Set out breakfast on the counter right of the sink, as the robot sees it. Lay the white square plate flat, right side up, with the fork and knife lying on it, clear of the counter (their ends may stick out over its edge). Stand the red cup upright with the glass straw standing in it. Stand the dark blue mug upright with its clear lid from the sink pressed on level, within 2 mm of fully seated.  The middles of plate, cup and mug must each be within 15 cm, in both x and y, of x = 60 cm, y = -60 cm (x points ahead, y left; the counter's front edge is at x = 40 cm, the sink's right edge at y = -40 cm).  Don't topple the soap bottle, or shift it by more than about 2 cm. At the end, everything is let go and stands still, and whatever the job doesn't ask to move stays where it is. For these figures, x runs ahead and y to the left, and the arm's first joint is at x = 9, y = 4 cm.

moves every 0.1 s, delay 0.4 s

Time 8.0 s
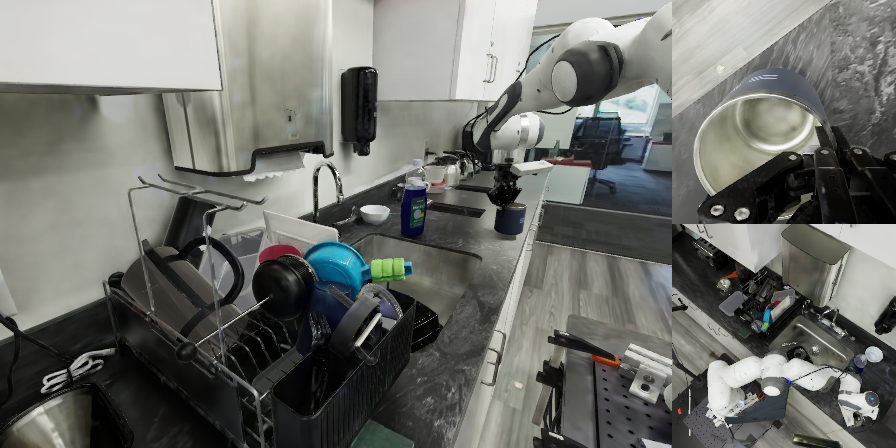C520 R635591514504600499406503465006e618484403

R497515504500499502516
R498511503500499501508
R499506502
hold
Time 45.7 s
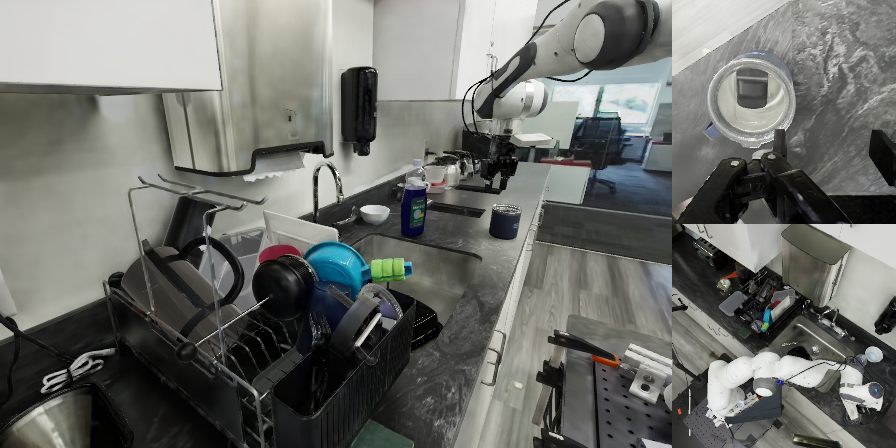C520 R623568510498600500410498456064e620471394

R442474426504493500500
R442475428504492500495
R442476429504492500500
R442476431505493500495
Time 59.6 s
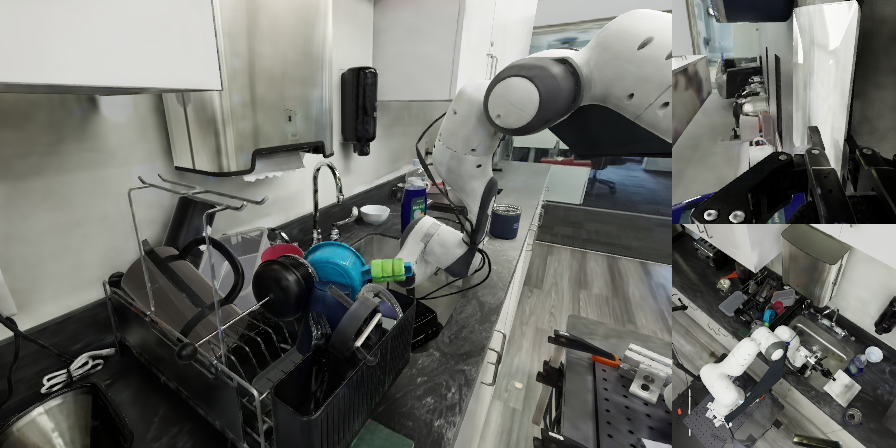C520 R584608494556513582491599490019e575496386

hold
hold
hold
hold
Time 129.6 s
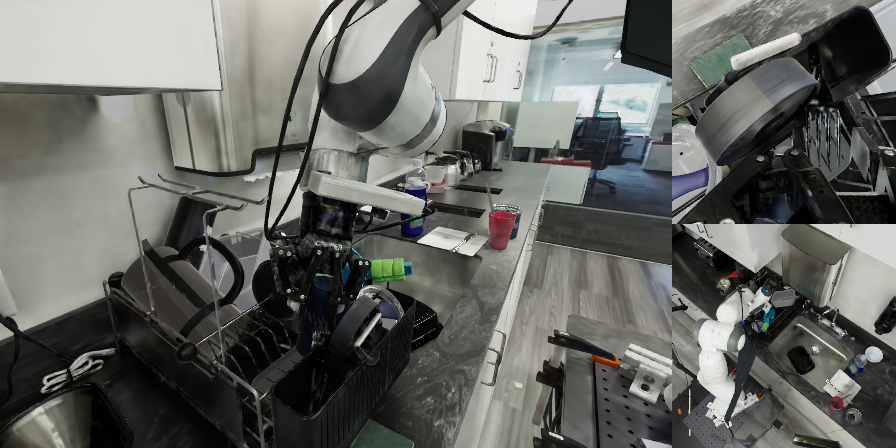C520 R488569337486589457411469465040e596447343

R503501499
R503501499
R502501499
R502501499
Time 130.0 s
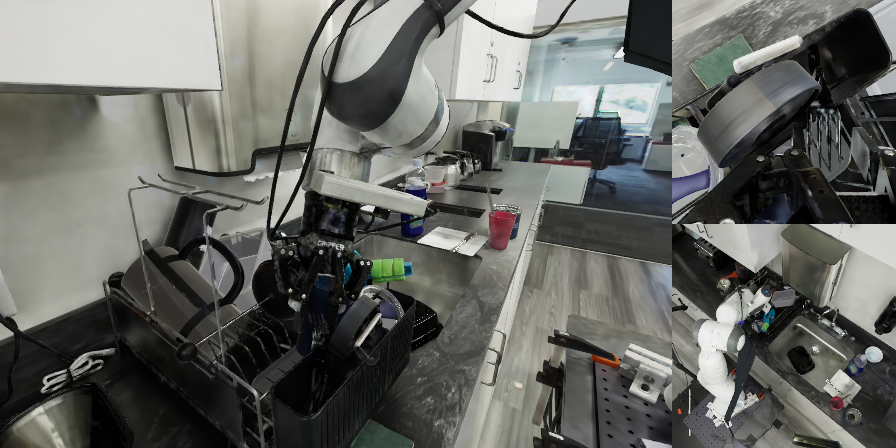C520 R488569336486589457412469465040e596447342

R502501499499500499490
R503501499499500499490
R502501498499500499493
R500500497
R499501498
R499501498
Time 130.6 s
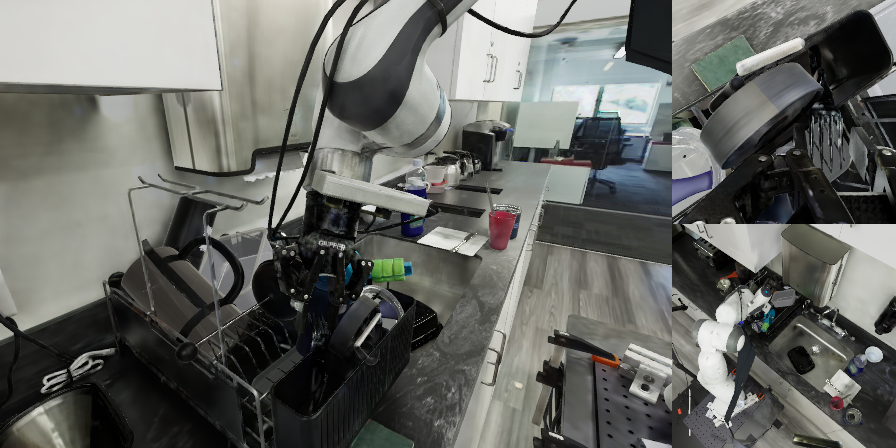C520 R489569336486589457411469465033e597447342

R499501498500500499470
R499501498500500499470
R499501498500500499472
R498501498500500499475
R498501498500500499475
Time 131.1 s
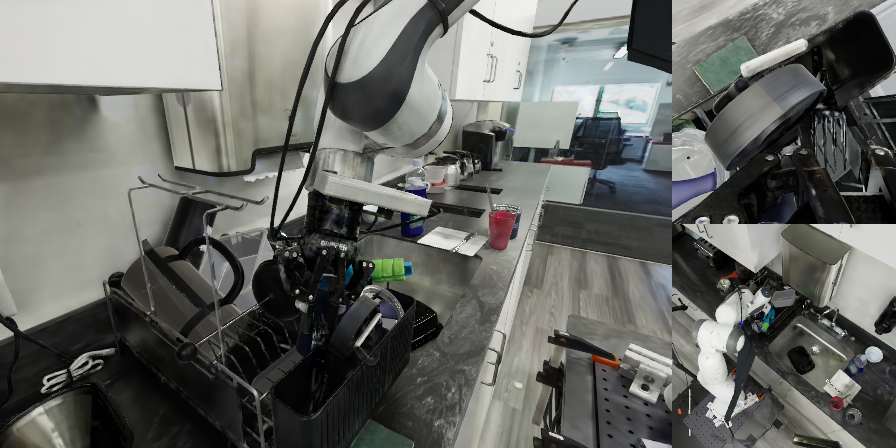C520 R490569336486589457411469466029e597447342

R498501498500500499475
R498501498
R498501498
R498501498
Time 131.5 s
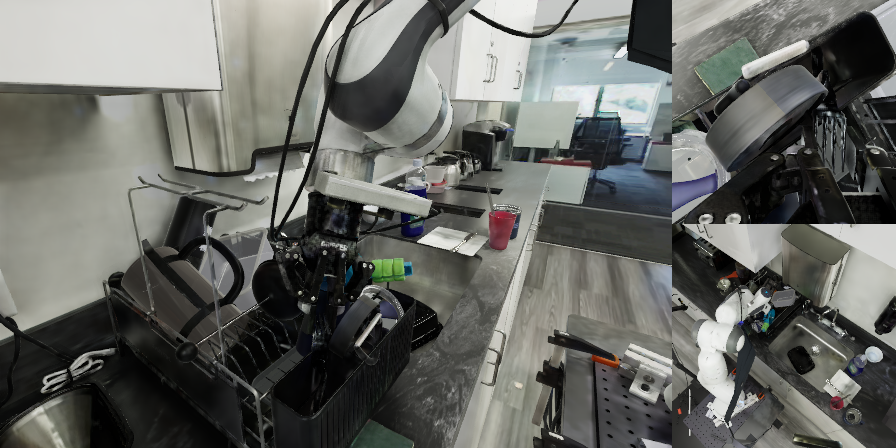C520 R490569336486589457411469466025e597447342

R498501498
R497491499
R495481500
R493469503
R491459506
R490448514
R490441520
R492437528
R495437533502502501490
R499438539502502501490
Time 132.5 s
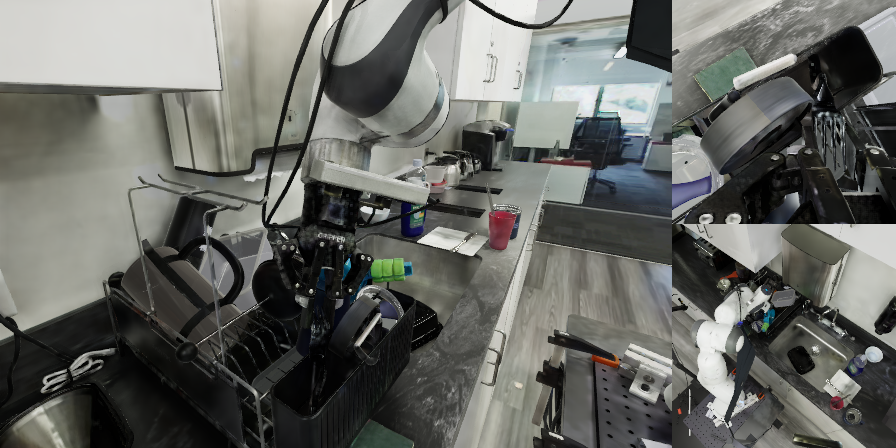C520 R489564334488588455411470465024e598446341

R503440543502502501490
R504446542502502501490
R504452540503502500490
R502466530503502500490
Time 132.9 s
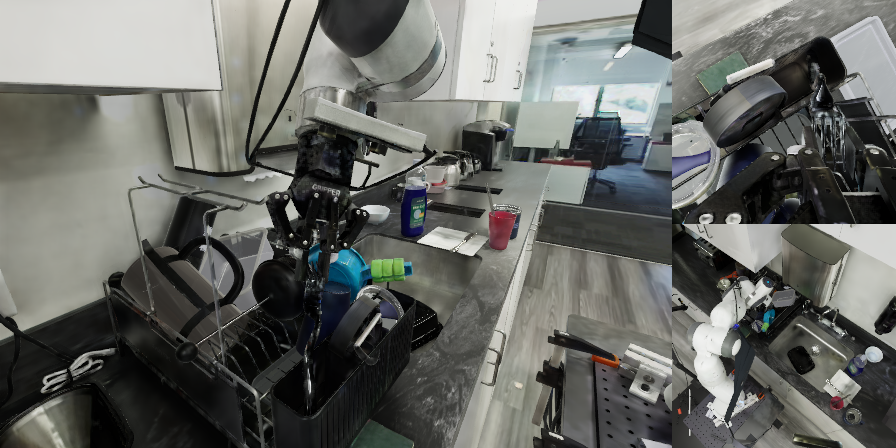C520 R488549338488588454412470464024e603444340

R499478521503502500490
R497486514502502500490
R497490512
R496490512502502501490
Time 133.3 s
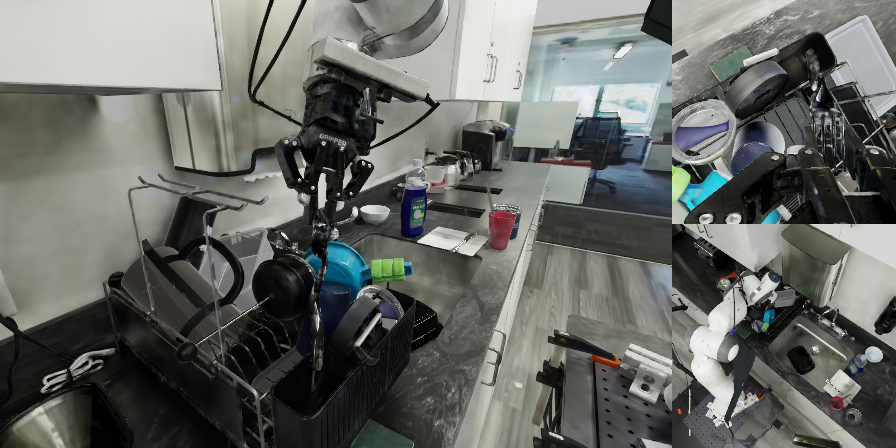C520 R490536347488588454412469465024e607443339

R496490512502502501490
R496491511502502501490
R497493508
R499496504
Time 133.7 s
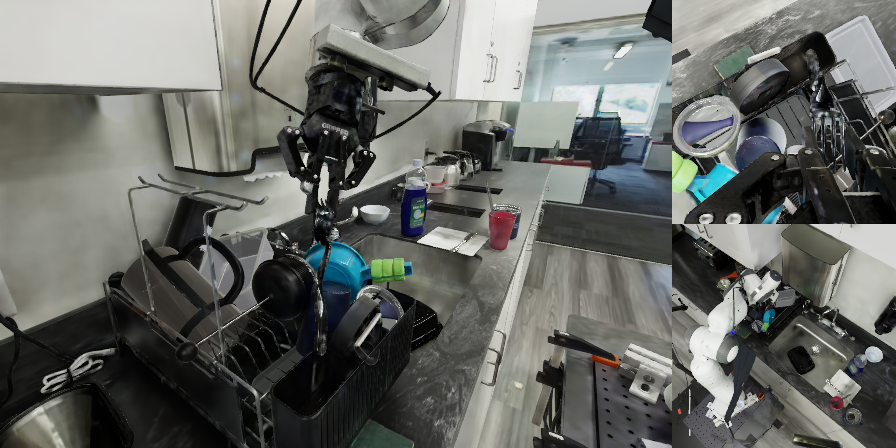C520 R491533349488588454412470465024e608442339

hold
hold
hold
hold
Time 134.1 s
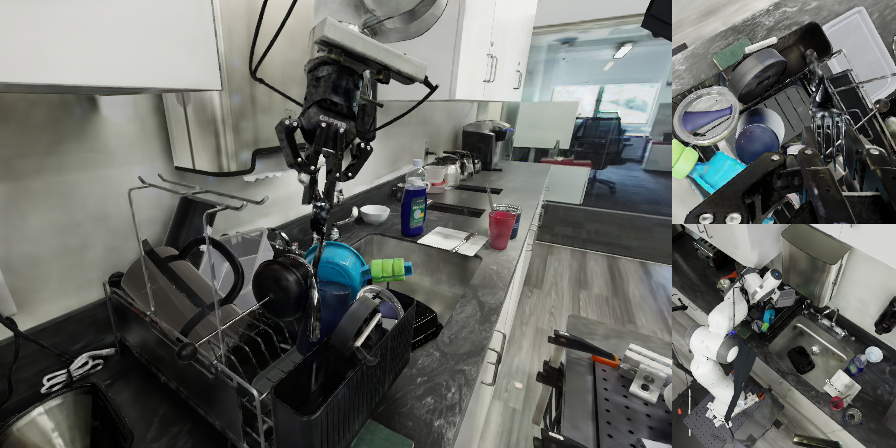C520 R490531352486589456411469466024e608442340

R512499507501494497490
R522497515502488494490
R536492528503479491490
R544489537503473490490
R548489543503469489490
R548491545503467488490
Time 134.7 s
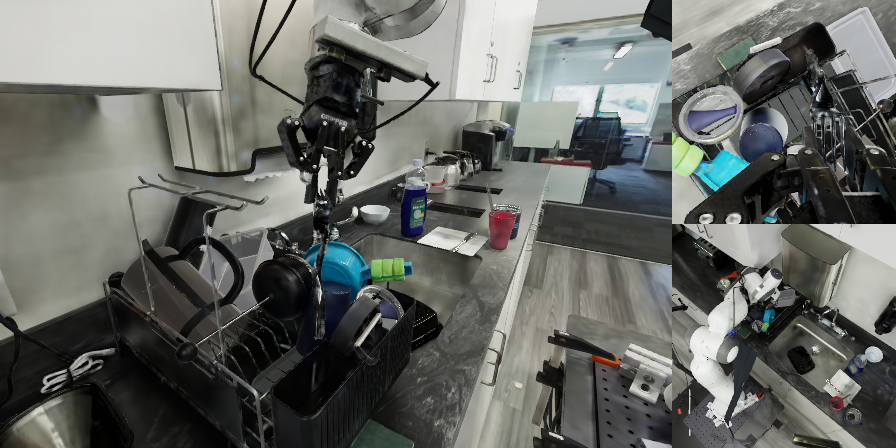C520 R492531353490589457411472463024e608442340

R544496546502466487490
R541499546502465487490
R536506547501465487490
R533510549501465486490
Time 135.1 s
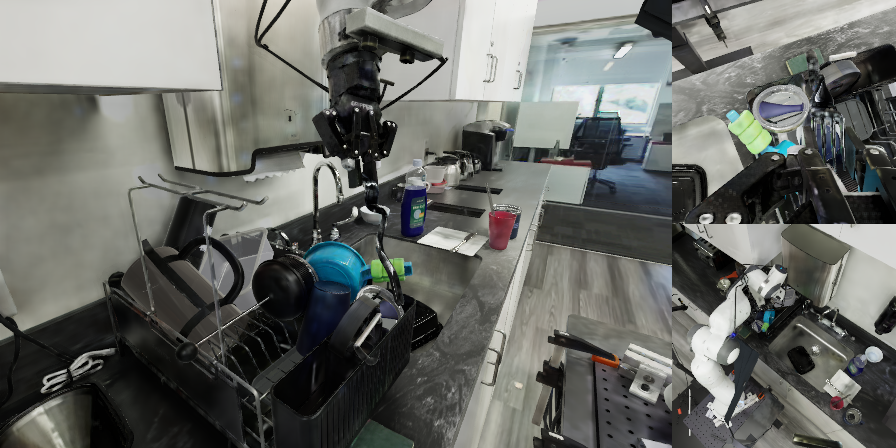C520 R508527363511592462420486442024e608443342

R530517551500464486490
R527522553500464486490
R523528554500464486490
R520532554500465486490
